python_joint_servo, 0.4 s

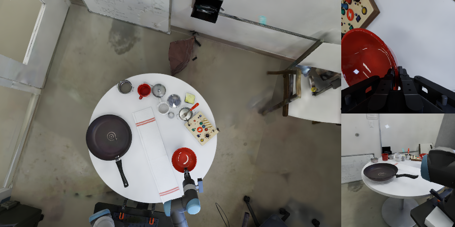R joints -236 -64 114 -145 -61 10, 519 -319 118, 44 21 -87, -79 -37 -48, 6. Camera 777 -140 1508, 5 1 -100, 28 -96 0
arm.servo_j([-4.120, -1.111, 1.995, -2.538, -1.073, 0.181])
arm.gripper.move(0.006)

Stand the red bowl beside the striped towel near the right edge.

arm.servo_j([-4.245, -0.979, 1.997, -2.693, -1.077, 0.228])
arm.gripper.move(0.000)
